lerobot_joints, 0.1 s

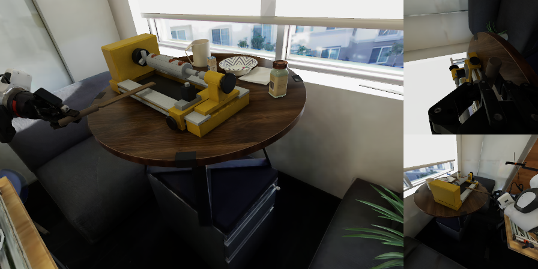R joints 34 0 18 -158 -67 94 77, 338 41 77, 49 -84 -24, -1 27 -96, 20. Camera 218 -588 370, 54 59 -60, 67 -73 -11
{"j1.pos": 33.5, "j2.pos": 0.1, "j3.pos": 17.6, "j4.pos": -158.2, "j5.pos": -67.0, "j6.pos": 94.4, "j7.pos": 77.2, "grip.pos": 22}

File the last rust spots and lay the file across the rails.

{"j1.pos": 36.4, "j2.pos": -9.0, "j3.pos": 20.1, "j4.pos": -158.3, "j5.pos": -61.5, "j6.pos": 90.1, "j7.pos": 69.9, "grip.pos": 0}
